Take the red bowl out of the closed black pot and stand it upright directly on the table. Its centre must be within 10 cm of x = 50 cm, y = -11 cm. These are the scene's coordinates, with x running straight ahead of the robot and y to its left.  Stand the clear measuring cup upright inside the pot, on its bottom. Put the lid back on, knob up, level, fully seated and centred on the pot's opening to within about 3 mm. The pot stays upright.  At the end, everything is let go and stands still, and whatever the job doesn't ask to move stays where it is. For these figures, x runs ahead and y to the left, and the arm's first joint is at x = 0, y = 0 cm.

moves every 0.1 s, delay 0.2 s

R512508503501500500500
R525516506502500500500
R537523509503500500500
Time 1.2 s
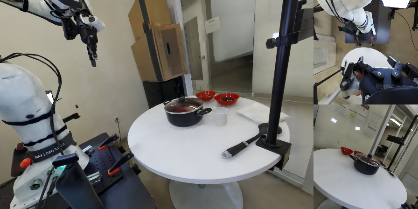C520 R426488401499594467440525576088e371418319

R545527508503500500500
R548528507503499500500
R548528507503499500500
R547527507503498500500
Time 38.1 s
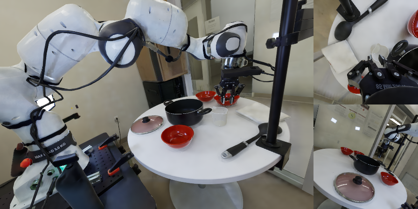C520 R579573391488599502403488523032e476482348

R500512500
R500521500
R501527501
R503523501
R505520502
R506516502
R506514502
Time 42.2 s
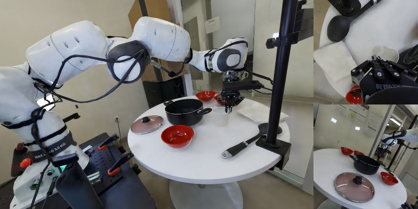C520 R581586390489599502403489523004e477493351

R503430504
R499422505
R490420507
R483420509501500503496
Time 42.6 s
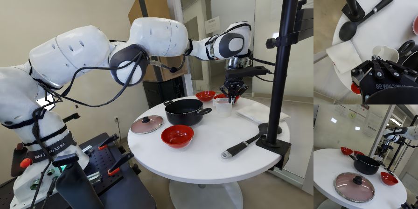C520 R585571389491600501403491523004e476494353

R472440514501505504496e491418482
R467462512501507505496
R456478513500514505496
R458489509500514505496
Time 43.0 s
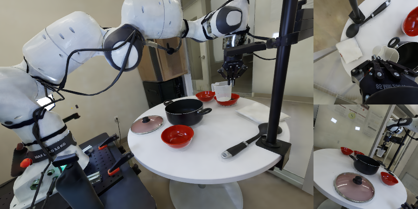C520 R585550392493600503403493523004e475482353

R449496511500516505496
R442500513500518505496
R438501516500520504496
R435501517499521503496
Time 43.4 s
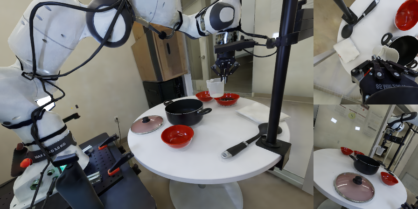C520 R576547397492600504407491535004e471465348

R433499516499521503496
R433499516499521503496
R434498515500522502496
R436498514500522502496
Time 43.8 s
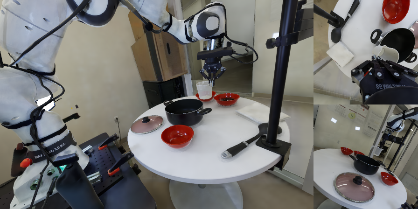C520 R565549403491599506414490549004e466453347

R437498514500522501496
R438501514500523501496
R440505515500524501496
R447505513500522501496
